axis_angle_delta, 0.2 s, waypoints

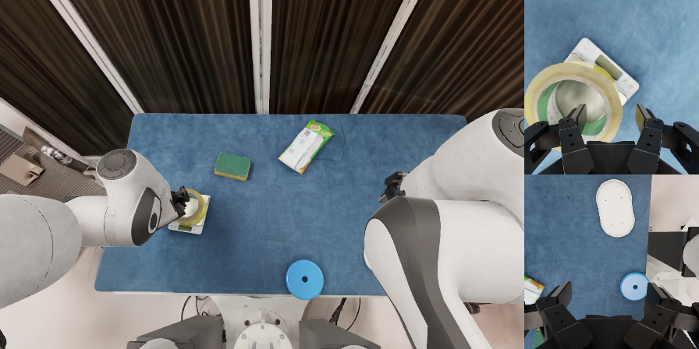R 322 -251 306, -2 -2 -100, -100 0 2, 85. L 397 257 63, 0 0 -100, -55 84 0, 56. Camera 194 -12 846, 38 2 -92, 3 -100 0

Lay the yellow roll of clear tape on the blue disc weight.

left position: -0.1 0.1 -0.2; rotation: 0.12 0.68 -0.72 0.8; gripper: 6.0
